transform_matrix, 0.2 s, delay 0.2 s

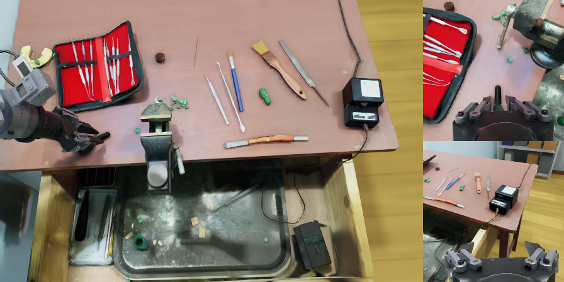R 295 -450 106, 74 31 -60, 39 -92 0, 90. L 478 203 19, 20 -35 -91, -87 -50 0, 25. Camera 169 -25 719, 38 -2 -93, -6 -100 0
right matrix: 0.551 0.392 0.737 0.295 0.238 -0.920 0.312 -0.450 0.800 0.004 -0.600 0.106; gripper: 0.090
left matrix: 0.456 -0.868 0.198 0.478 -0.793 -0.497 -0.352 0.203 0.404 0.003 -0.915 0.019; gripper: 0.025

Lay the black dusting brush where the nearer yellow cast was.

left matrix: 0.476 -0.867 0.146 0.472 -0.835 -0.497 -0.236 0.218 0.277 -0.009 -0.961 0.101; gripper: 0.026
